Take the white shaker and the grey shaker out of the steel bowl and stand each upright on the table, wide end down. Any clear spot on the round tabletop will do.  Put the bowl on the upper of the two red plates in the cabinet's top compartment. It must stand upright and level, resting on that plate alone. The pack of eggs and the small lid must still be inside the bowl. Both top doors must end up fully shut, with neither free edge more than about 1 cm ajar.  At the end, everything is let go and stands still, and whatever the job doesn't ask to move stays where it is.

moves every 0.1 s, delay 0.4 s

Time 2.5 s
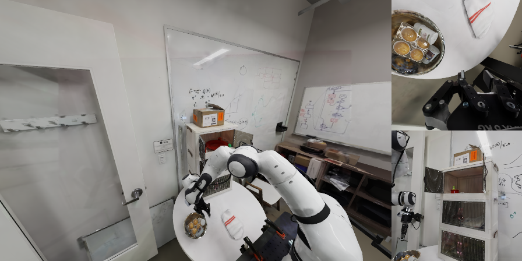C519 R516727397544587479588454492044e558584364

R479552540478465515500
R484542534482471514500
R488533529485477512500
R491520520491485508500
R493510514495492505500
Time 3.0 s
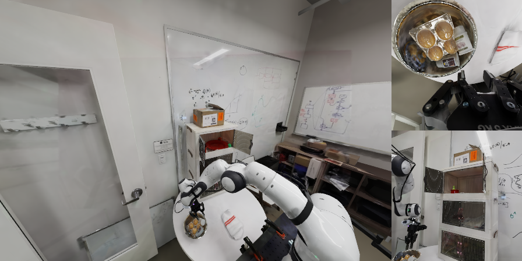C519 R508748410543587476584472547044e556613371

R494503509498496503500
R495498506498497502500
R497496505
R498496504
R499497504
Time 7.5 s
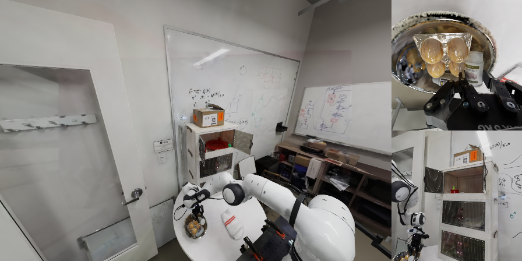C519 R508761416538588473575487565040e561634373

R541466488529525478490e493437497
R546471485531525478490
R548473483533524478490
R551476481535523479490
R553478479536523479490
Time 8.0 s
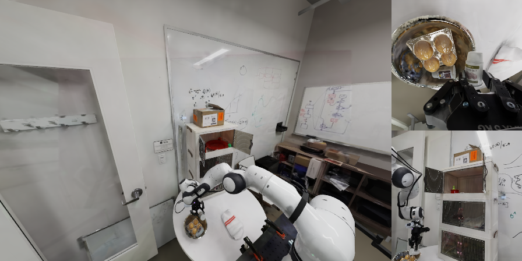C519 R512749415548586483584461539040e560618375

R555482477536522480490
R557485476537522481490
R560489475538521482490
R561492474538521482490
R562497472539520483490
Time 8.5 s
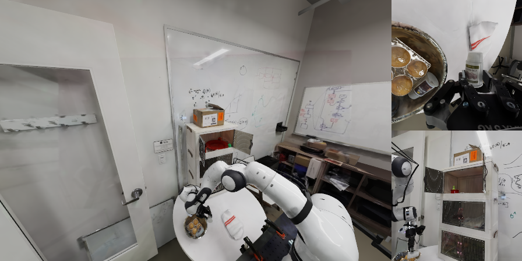C519 R530746407567574497574433491040e555608370

R562500470539520484490
R561508468540520485490
R561515466540521486490
R559522466541521488490
R558528467542521489490
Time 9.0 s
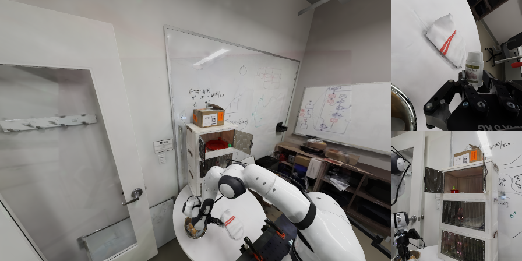C519 R550748398581559506553433448040e549607363

R552532470542520492490
R548535473541519494490
R536535480535516496490
R526533487530514498490
R511531496520509500490
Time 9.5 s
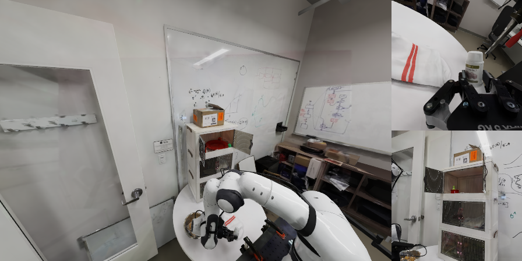C519 R576758383592539508522466409040e544617356

R501529503513506500490
R495523507508503501490
R493518508506502500490
R493513507505502500490e506516501
R494510506504502500490e506514502
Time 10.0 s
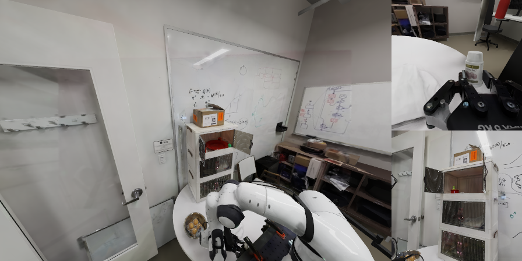C519 R588769375594534505508494400040e544630351

R495505505503502499490
R495503505503502500490
R495503505503502500490
R496503505503502500490
R496503505503502500490
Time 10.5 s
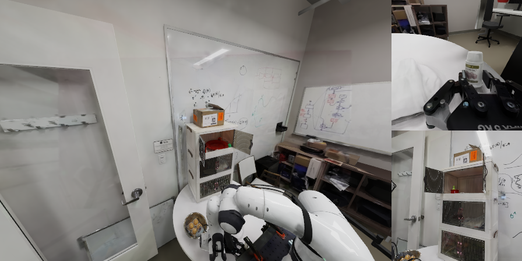C519 R588775376594535506507497400040e545636351

R496503504503502501490
R496503504
R496503503
R497503502
R497503501
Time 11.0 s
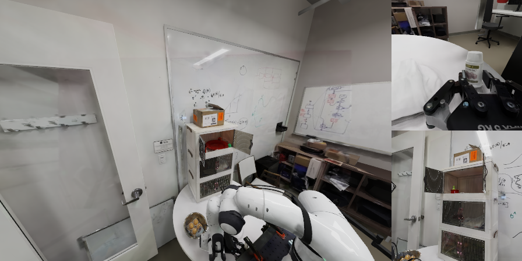C519 R588775376594534505506499400040e546637351

R498503500
R498503500
R499502500
R500501500
R500500500500499501514
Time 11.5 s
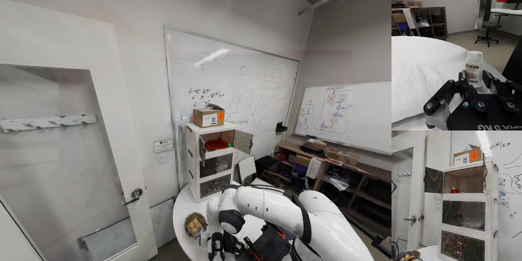C519 R587775377594534505505500400040e546637352

R500500500500499501505
R500500500500499501509
hold
R501497500500499500506
R501496500
R501495499499500500514e501495505
R501495499499500500512e501495506
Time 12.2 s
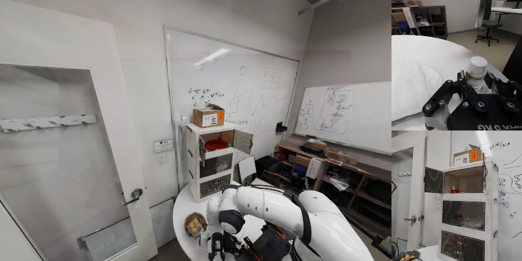C519 R587776377594535505505500400049e546637352

R495485498500500500509
R488474498
R477458498
R469443497
R468441498506505500500
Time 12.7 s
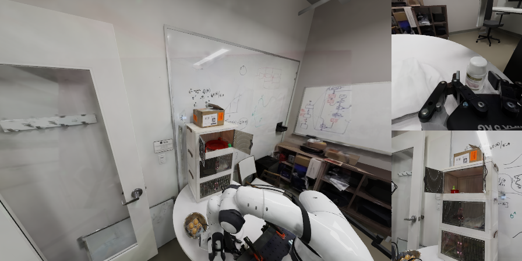C519 R587777377593535506506500400063e546637352

R469444499512510502500
R471453500522517505500
R473461500528523507500
R471465502533526508500
R468469504535527510500
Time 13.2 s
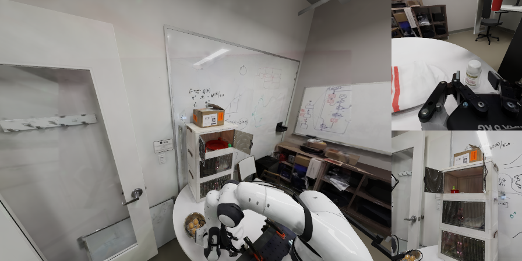C519 R576766378592538505503506400062e544627353

R463470505536528511500
R459470505536528511500
R455470505537528511500
R453470506537528511500
R451472506537528510500
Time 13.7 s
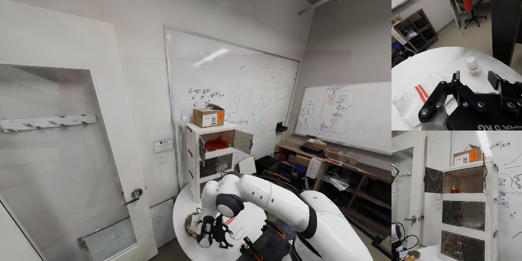C519 R563757381586550494470542414062e543614353

R450473506536528510500
R449477507536528511480
R449479508536528511480
R449483508536528511482
R450486509536529511492
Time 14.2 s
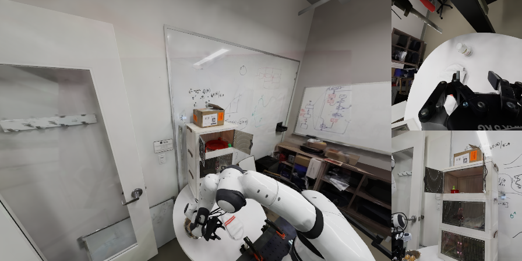C519 R546751385576565493440564452062e542605350

R450492510536529511500
R449497511536529511500
R450505513536528510500
R451514515536528510500
R456525516536527509500
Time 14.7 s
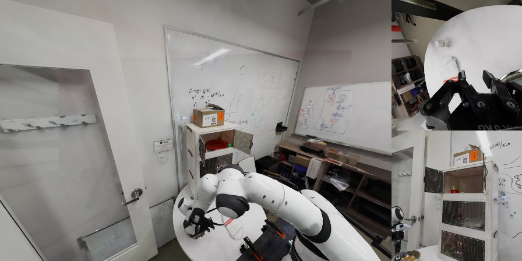C519 R525747390562578503422561514042e539600341

R460533516536526509500
R468534514530521508500
R473532512525516506500e497552485
R480522509516509504500
R485511507509505502500
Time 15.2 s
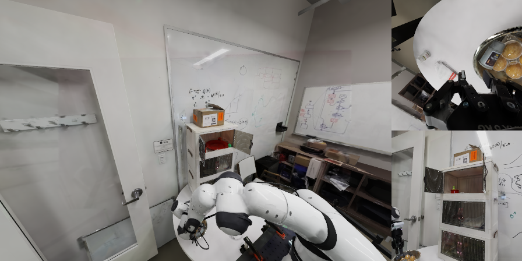C519 R510749394555582516429536560042e536605333

R489502506504501501500
R490497504
R492496502
R493496500
R496497499
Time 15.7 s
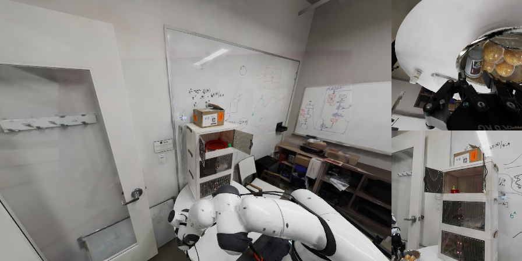C519 R504759397553581526440514579042e535619328

R499498498
R500499498
R501500498
R501501498
hold
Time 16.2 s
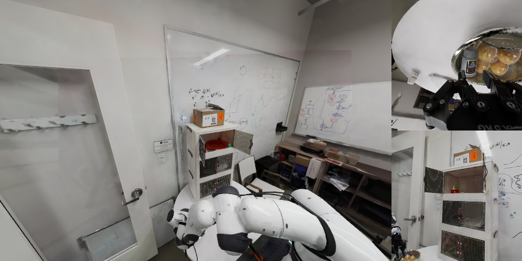C519 R502758398552581527440513579042e535620328

hold
hold
hold
hold
hold
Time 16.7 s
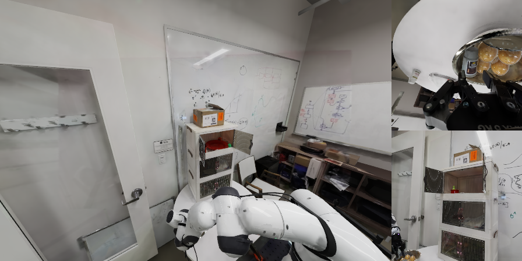C519 R502759397553580527440513579042e535620328

hold
R504508500501501499500
R508517500501502498500
R511523502502502498500
R512527504
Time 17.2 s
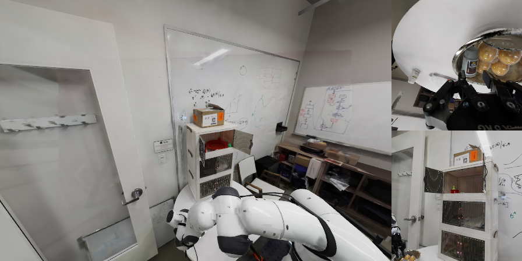C519 R503759397553580527439513578042e535622328

R511527506
R509525507502502501500
R504518507501502502500e505511515
R501513506501502503500e504506515
R498509504501502503500
R497507503501502503500
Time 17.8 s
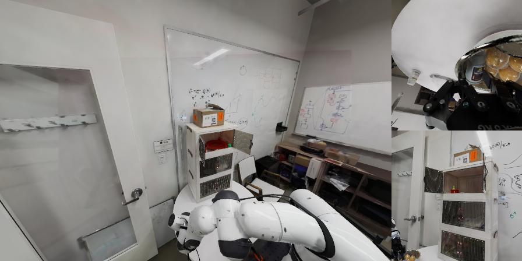C519 R507766397556578528440515578042e536626328

R497507501501502503460
R498507501501502503460
R498506502501501503460
R499505501501501502464
R500503500500500501464e502498509
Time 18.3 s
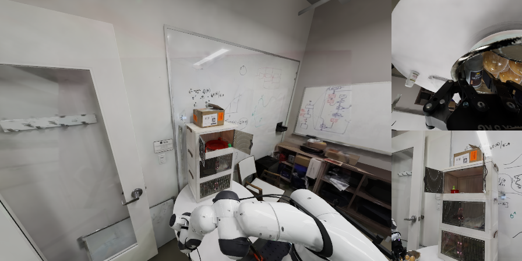C519 R508768399556578527440515579040e536628330

R500502500500500500464e501497507
hold
hold
R501498498
R501498498
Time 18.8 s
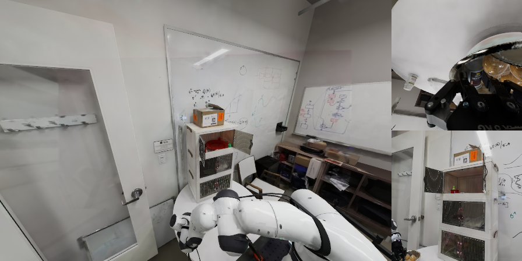C519 R508770399555579528441513579036e537629332

R501498498
R501498498
R501498498
R501498498
R501498498
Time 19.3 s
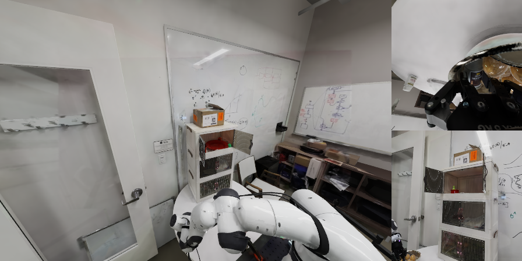C519 R508770399555579528441513580036e537629334

R501498498
R501498498
R501498498
R502498499
R502498500
R502498500
R502498501
R501498501
R501499501
hold
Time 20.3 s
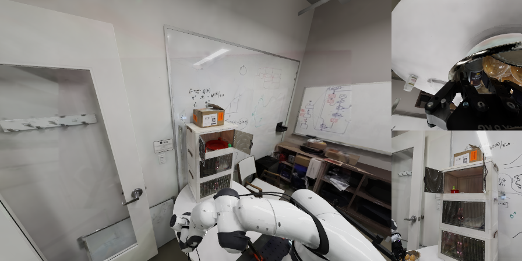C519 R507770399555579527441514580036e537628334

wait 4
R496490499
R492480497
R492464496499500501490
R492452496498499502490
R500447493488497506490
R508447490479494510490
R518454484468493516490
